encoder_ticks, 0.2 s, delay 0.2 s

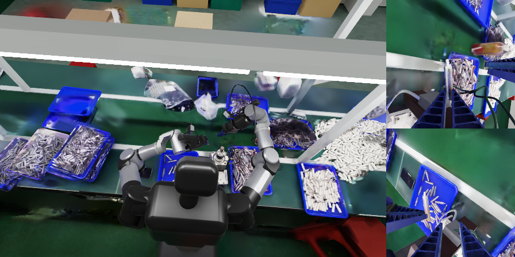R joints -83 -53 49 -47 -114 93 -101, 479 -164 260, -1 62 -78, 44 -70 -56, 26. L joints -62 36 -42 -110 53 68 -3, 432 -89 236, 43 -59 -69, 15 -70 70, 10. Camera -183 -10 1378, 53 1 -85, 6 -100 3
1106,1447,2601,1509,755,3109,894,26,1339,2457,1569,794,2653,2824,2012,10

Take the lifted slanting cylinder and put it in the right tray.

1106,1447,2601,1509,755,3110,894,27,1319,2382,1537,904,2623,2728,2092,0
